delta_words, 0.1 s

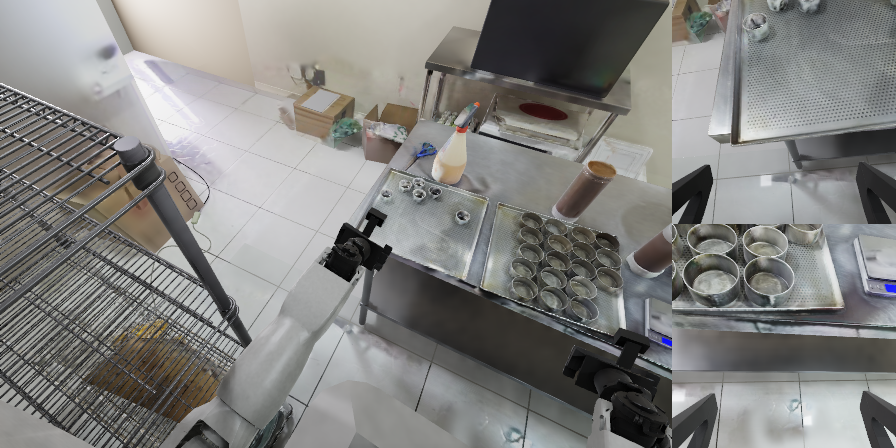R 556 726 211, 47 63 62, 86 -15 -49, 89. L 84 713 515, 35 61 71, 84 14 -52, 89. Base. Head 31 51. Camera 825, 0 78 63, 100 0 0

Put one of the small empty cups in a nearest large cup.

R tipaway 0 L right 0 B510499491 E500500
